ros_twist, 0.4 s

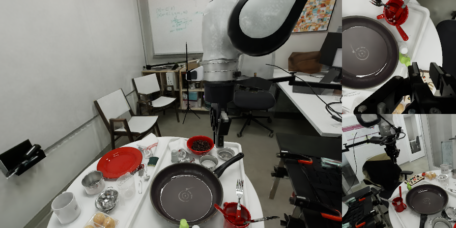R 426 53 385, -5 21 -98, -30 93 21, 23. Camera 415 448 669, 30 -84 -44, -95 -30 -8

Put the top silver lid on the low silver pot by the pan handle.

twist: {linear: {x: 0.036, y: -0.088, z: -0.063}, angular: {x: 0.00, y: -0.04, z: 0.28}}
gripper: {position: 0.023}
